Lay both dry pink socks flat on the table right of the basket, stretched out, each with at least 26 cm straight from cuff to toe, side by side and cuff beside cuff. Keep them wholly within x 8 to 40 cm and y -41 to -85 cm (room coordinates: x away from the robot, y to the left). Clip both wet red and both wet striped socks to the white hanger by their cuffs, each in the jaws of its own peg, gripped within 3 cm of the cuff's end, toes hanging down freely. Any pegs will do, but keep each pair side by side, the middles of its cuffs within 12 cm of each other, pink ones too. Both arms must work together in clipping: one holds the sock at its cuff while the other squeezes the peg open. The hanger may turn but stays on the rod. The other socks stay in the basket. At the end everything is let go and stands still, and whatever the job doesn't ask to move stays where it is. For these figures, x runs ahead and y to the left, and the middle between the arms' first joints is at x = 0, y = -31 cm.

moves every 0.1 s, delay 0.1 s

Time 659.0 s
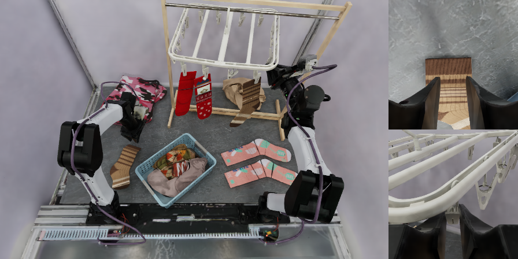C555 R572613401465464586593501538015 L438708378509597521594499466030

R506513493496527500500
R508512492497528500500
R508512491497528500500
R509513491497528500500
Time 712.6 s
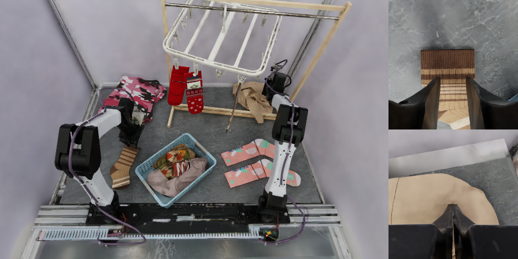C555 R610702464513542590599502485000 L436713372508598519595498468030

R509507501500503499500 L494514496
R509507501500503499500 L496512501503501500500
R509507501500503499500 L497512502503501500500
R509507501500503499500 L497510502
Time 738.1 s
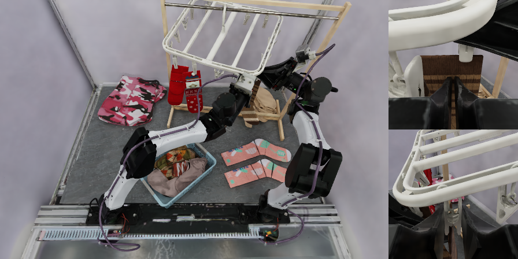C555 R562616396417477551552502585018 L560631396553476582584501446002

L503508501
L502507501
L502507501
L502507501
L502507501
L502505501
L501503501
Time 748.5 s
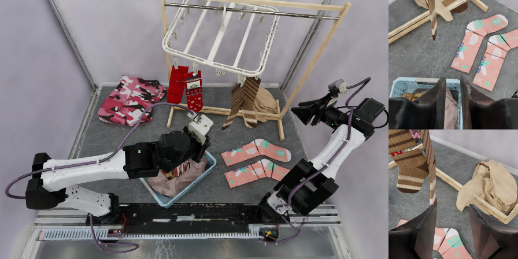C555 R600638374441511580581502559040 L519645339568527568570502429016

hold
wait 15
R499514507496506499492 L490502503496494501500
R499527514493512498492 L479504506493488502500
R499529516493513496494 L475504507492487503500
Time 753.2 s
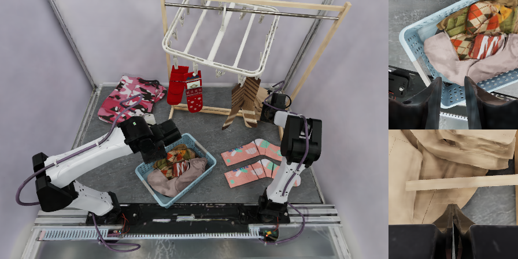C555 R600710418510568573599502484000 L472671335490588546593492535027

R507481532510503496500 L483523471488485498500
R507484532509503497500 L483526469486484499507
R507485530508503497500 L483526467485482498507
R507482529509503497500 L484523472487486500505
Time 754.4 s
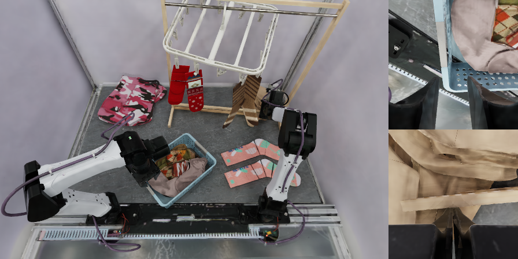C555 R602715427511569572599502483000 L466686319489598517576497565033

R510476530511502496500 L490503493497499504500
R511475532511503496500 L490503493497500504500
R511475532511503496500 L491503494497500504500
R511474532511503496500 L492501495498500503500
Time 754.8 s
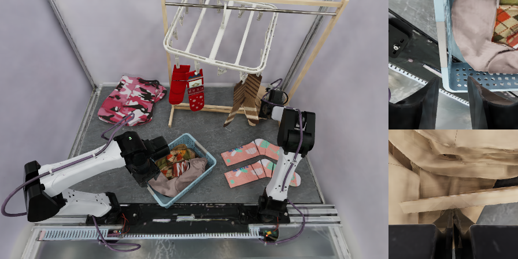C555 R602717430511568572599502483000 L466687319489598516575498566033

R512474531510503497500 L494500496
R511474529510503497500 L496500497
R510474525510502497500 L497500499
R509475522510502496500
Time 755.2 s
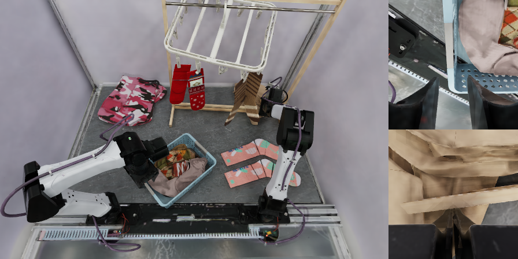C555 R603717432511568573599502483000 L464687318487598515575500566033

R509475520510502496500
R509475520510502496500
R509475520510502496500
R508475520509502497500
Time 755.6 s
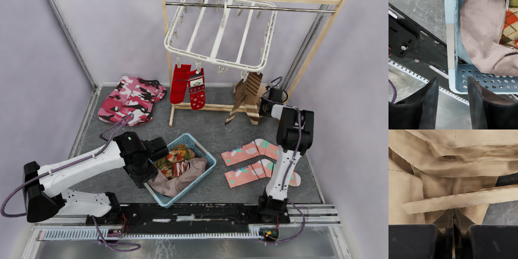C555 R603716433511568573599502483000 L464687318486598515575501566033

R507476519509502497500
R506480514508502497500
R504488508505501498500
R502496502
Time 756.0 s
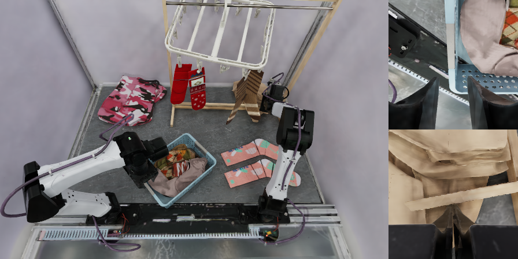C555 R605711438514562577598501482000 L464687318486598515575501566033

hold
hold
hold
R500500498
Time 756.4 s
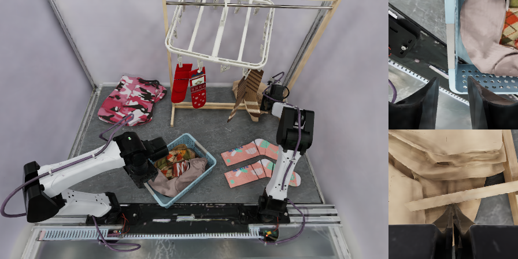C555 R605711438514561578598500482000 L464687318486598515575501566033

R500501498
R500501498
R500501498
R500501498
R500501498
R500501498
hold
R499501498
hold
R500501498
R500501498
R498499491
R497497483
R496494475
R496491469500499500500
R497484467505498500500
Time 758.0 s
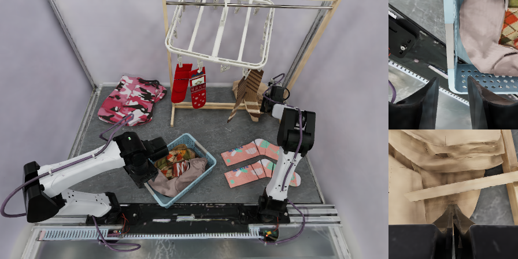C555 R604709433514560578598500482000 L464687318487598515575500566033

R500481464509496499500
R506479465514494499514
R511475470518491499507
R521478483520490499517
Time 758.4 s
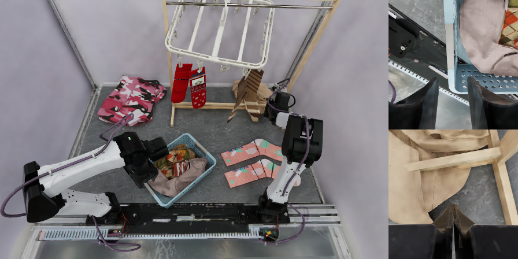C555 R607702422514551585599500483009 L464687318487598515575500566033

R528482493521489499509
R532487501521488499523
R528493503519487499515
R515501504513488499510
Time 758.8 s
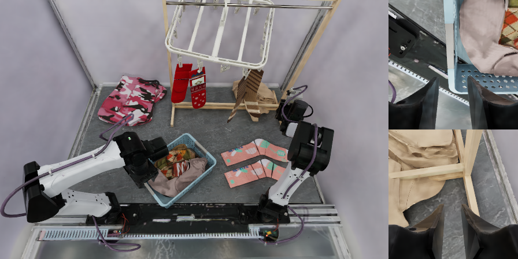C555 R621693420512529595599500487030 L464687318487598515575500566033

R506511507509488500510
R501516509505489501509
R501516510504490502507
R502515509502493502500
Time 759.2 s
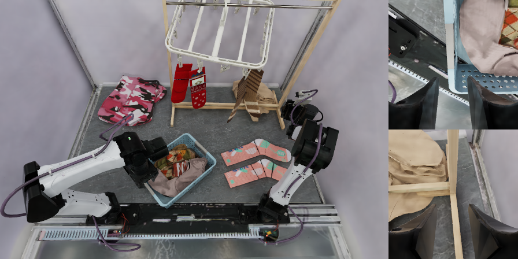C555 R625693421506519598600500494039 L464687318487598515575500566033

R502509511501495502500
R498506514500496502500
R496508515499496502500
R495513513497496503500
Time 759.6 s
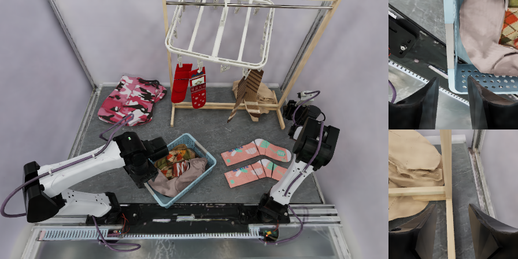C555 R629691424505515599600498495039 L464687318487598515575500566033

R495517512496497504500
R495518512496497504500
R494518510495497504500
R492520507495497504500
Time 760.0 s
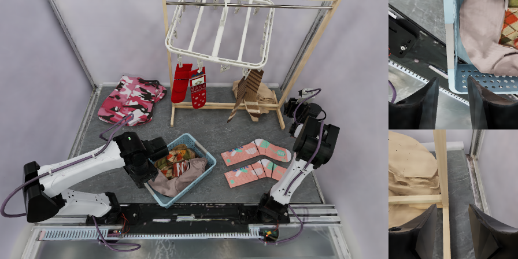C555 R630691427505514599600498496039 L464687318487598515575500566033

R491520504494497504500
R491521503494497504500
R491521503494497504500
R490521503494497504500
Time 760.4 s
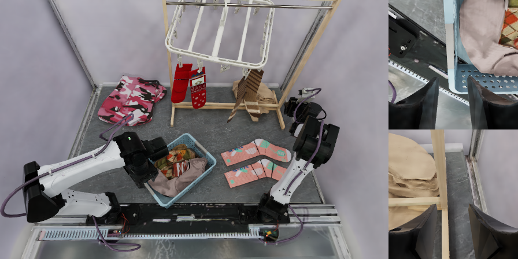C555 R630691427505513599600498496039 L464687318487598515575500566033

R491520503494497504500
R491516502495497504500
R493508501497498503500
R496501501
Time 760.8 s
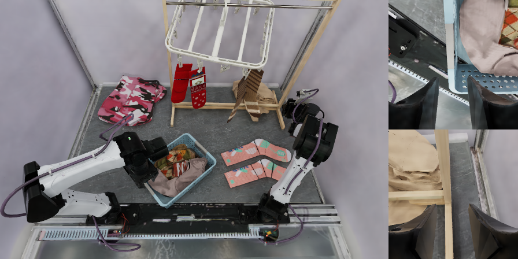C555 R628696428502519598600501498039 L464687318487598515575500566033

R499498500
R500497500
R500497500
R501497500
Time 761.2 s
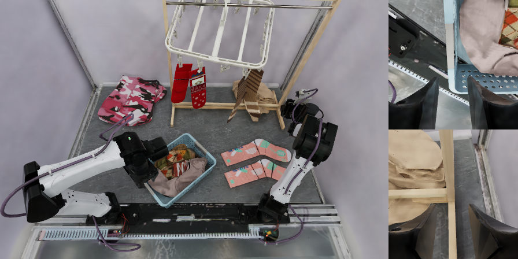C555 R628697428501519598600502498039 L464687318487598515575500566033

R501497500
R501497500
R501497500
R500497500
R501497500
R501497500
R501497500
R500497500
R500497500
R500497500
R501497500
R500498500
R500497510
R499497519
R498497529501499499500
R498506532
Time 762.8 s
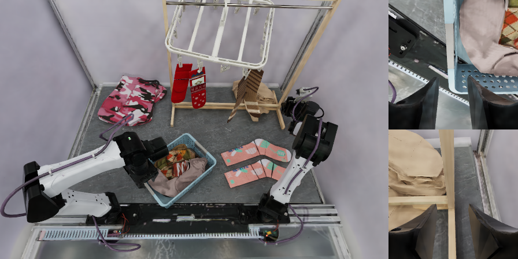C555 R628692431501515599600500499039 L464687318487598515575500566033

R498520530495500502500
R499527527493501503500
R500526517492501503470
R501523509493502503470
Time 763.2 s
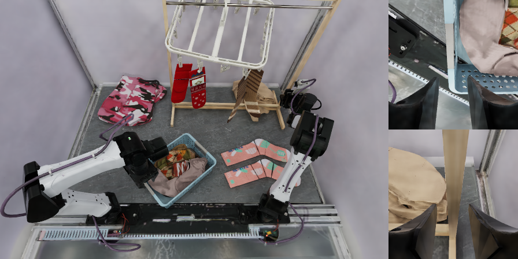C555 R627690442498513599600498502032 L464687318487598515575500566033

R502522501493502503478
R502521500494501503500
R501521499494501502500
R501521500494501502500
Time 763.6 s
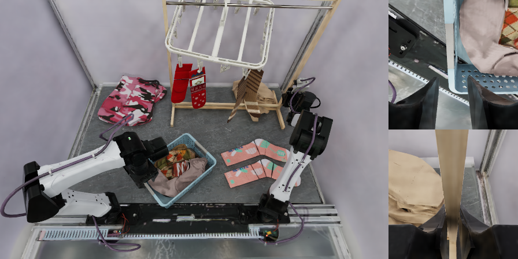C555 R627690443499514599600500501012 L464687318487598515575500566033

R502520496495502502500
R501520492495502502500
R501520487495503502500
R501520482495503502500
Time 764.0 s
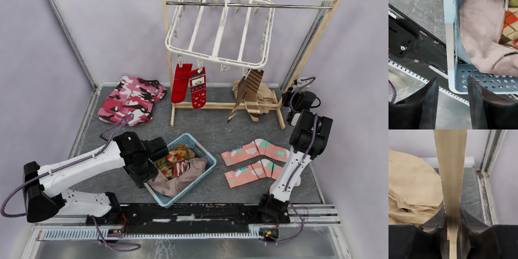C555 R627690443499514599600500501012 L464687318487598515575500566033

R501520476495505501500
R501519471494505501500
R501519468493506502500
R501518467493506502500
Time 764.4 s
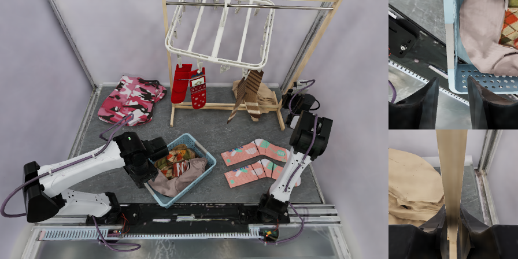C555 R627691439503512599600500497012 L464687318487598515575500566033

R502518467493506502500
R502518467494506502500
R503518468494506502500
R503518470494505502500
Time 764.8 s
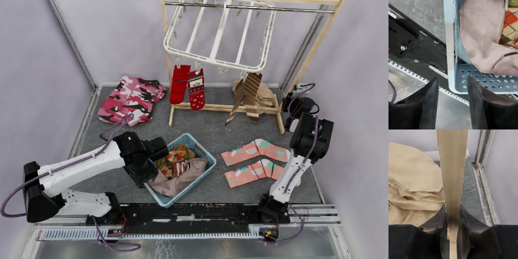C555 R626691433507513599600500493012 L464687318487598515575500566033

R503517472494504502500
R502517474494504502500
R503517475494504502500
R503517477494504502500
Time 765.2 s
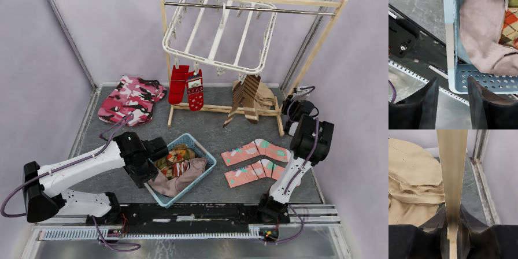C555 R625691430509513599600500491012 L464687318487598515575500566033

R504517477494503502500
R504517477494503502500
R503517478494503502500
R504516481494503502500
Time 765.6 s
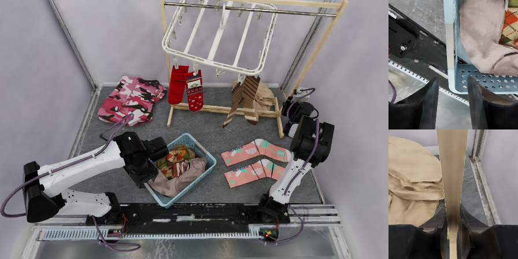C555 R625691428510512599600500490012 L464687318487598515575500566033

R504516483494503502500
R504516484494502502500
R504517484494503502500
R504516484494503502500
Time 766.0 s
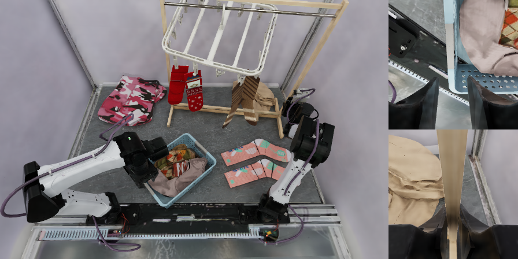C555 R625691427510512599599500490012 L464687318487598515575500566033

R504516486494502502500
R504516490494502502500
R504515493494501502500
R504515494494501502500
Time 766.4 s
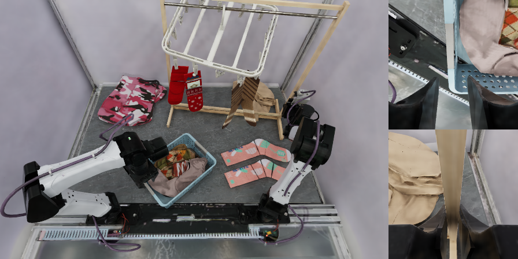C555 R625691425511513599599500489012 L464687318487598515575500566033

R504515494494501502500
R503514495495501502500
R503514495495501502500
R503513496496501501500
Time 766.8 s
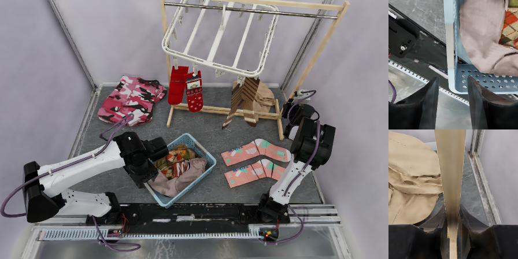C555 R625691425511514599599500489012 L464687318487598515575500566033

R505513493496501501500
R507513491496501501500
R508513489496501501500
R509513489496501501500
R508512492496502501524
R506512494496502501524
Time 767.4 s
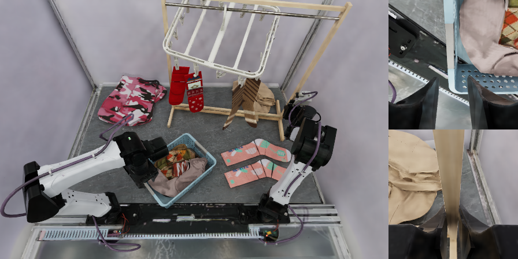C555 R626694422511517598599501489017 L464687318487598515575500566033

R505506498498501500519
R500487508505499497500
R499479512508498495500
R498476513509497495500
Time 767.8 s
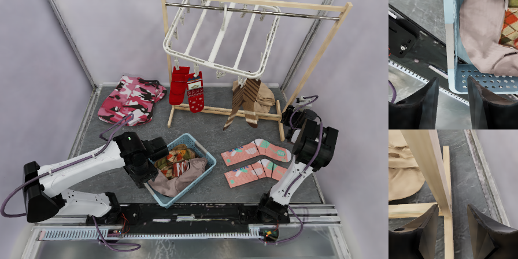C555 R628701417513527595599505485035 L464687318487598515575500566033

R500476513510498495500
R500476512510498495500
R500477512509498496500
R499480500508498497500
